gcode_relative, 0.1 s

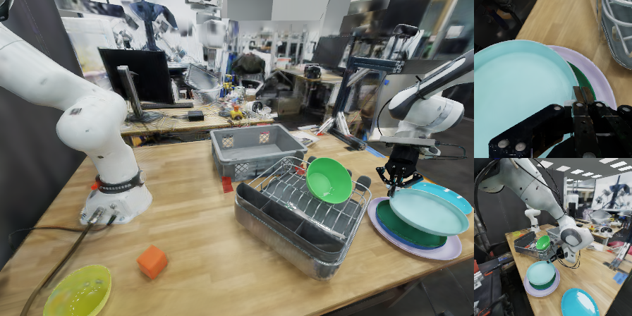R 498 -65 92, -47 56 -68, 88 39 -29, 4. Camera 187 577 536, 80 -24 -55, -27 -96 2

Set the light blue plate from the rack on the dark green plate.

G91 G1 X0.1 Y-0.1 Z-0.3 A-0.1 B0.2 C-0.2 S0.4
